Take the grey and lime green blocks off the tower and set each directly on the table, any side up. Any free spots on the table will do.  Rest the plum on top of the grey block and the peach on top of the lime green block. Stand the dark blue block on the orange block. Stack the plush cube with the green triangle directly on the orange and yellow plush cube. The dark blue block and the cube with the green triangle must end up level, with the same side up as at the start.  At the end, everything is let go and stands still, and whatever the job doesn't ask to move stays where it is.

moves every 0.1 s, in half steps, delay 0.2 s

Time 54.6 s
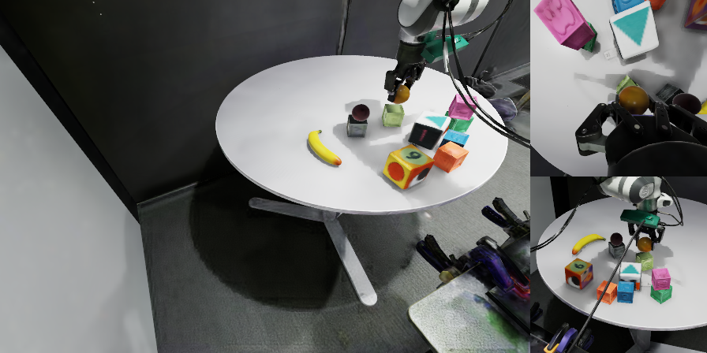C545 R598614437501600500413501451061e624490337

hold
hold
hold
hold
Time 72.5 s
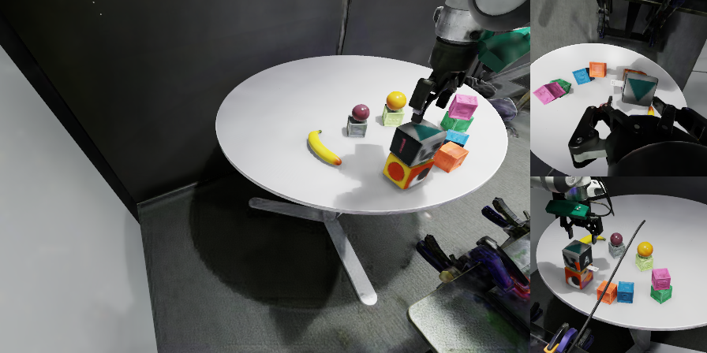C545 R589592378501600502419502441088e630459290

R567522523493406503500
R560532523493404503500
R552538527496404502500
R550542533498404503500
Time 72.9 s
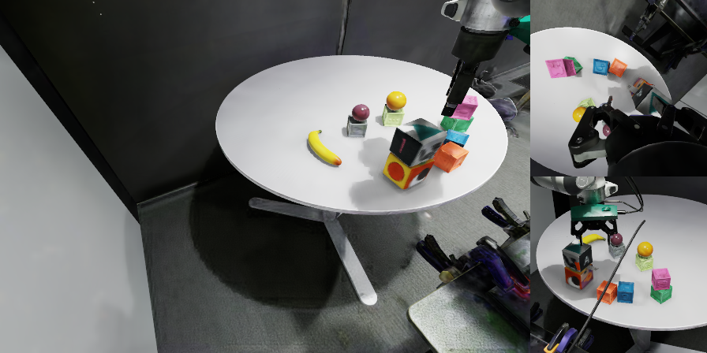C545 R602592382502600501453502412088e633458290

R548544537498404503500
R549546538498404503500
R551548542499402504500
R552552544500402503500
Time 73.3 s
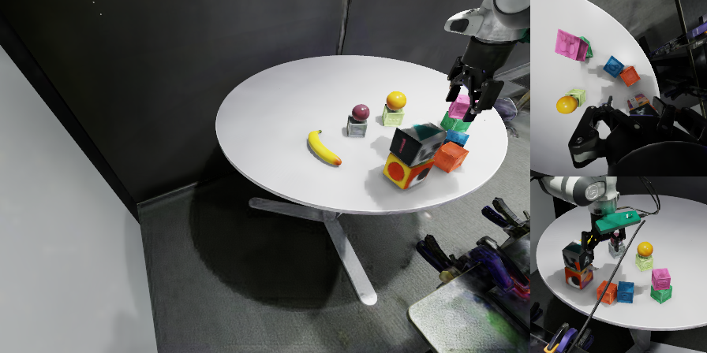C545 R611599385501600500498500400088e633460296

R553558546500404503500
R552570544499406502500
R553580546499408502500
R539578538499426502500
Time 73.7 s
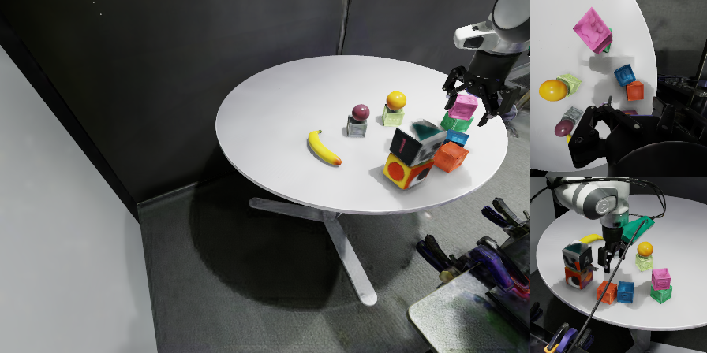C545 R620606390501600500544500410088e634463304

R525574530499446502500
R506548522499466502500
R494526518500480503500
R490506515500488503500
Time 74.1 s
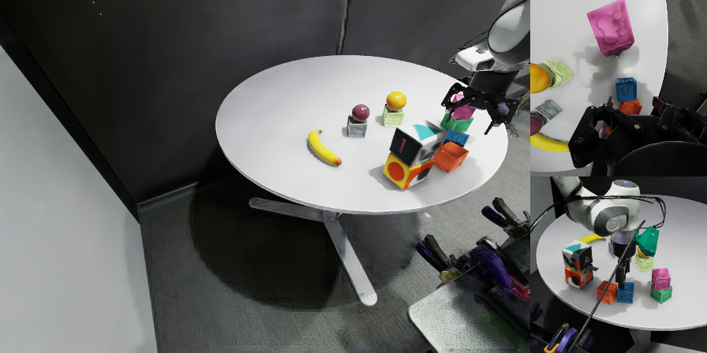C545 R628618393501600500571499430088e636468314

R491496513500490503500
R492494511500492503500
R494494508500494503500
R494496505
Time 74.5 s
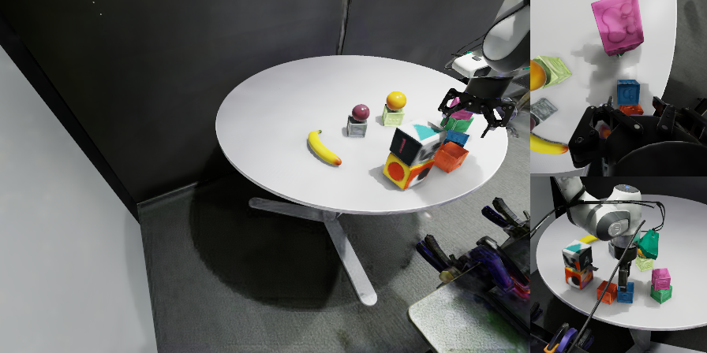C545 R628620395501600500575499434088e636470317

R496498502
hold
hold
hold
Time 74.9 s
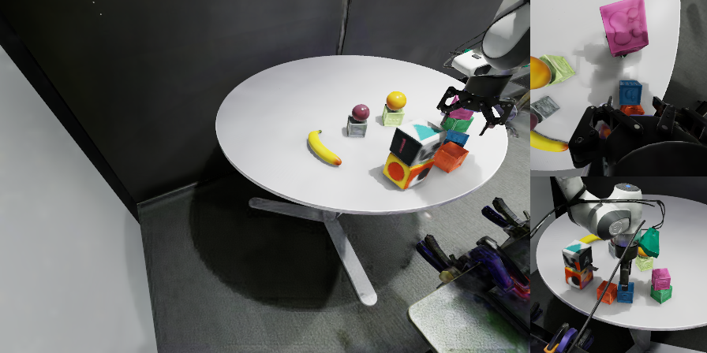C545 R627620396500600500577500436088e636470317

hold
hold
hold
hold
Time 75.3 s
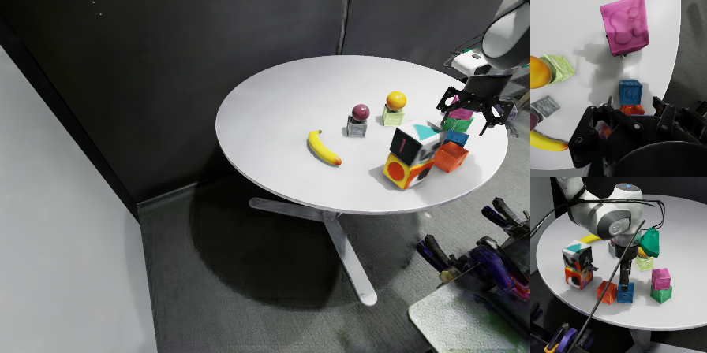C545 R627620396500600500576500436088e636470317

hold
R500512500
R500524500
R500542500
R500554503
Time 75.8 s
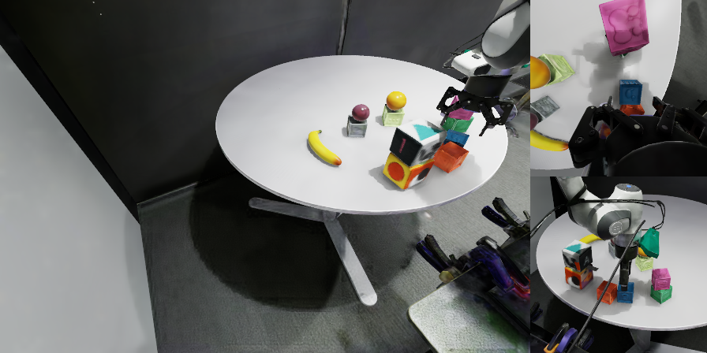C545 R627620395500600499576500435088e636470318

R500554507
R501548508
R502532511
R503516512
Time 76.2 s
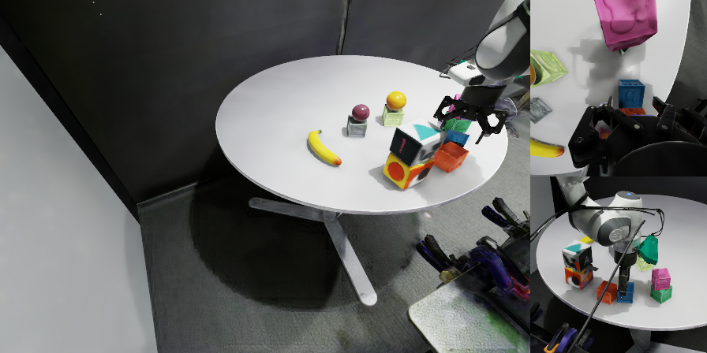C545 R626627394499600498576499435088e636473322

R505506511506500499500
R505500511507498497500
R504498508507498497500
R505500506
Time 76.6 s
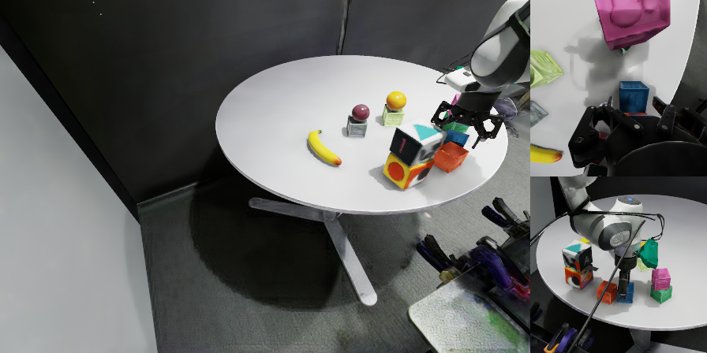C545 R626630395499600497576499435088e636475324

R506500502
R506502499
R503502495
R499500494
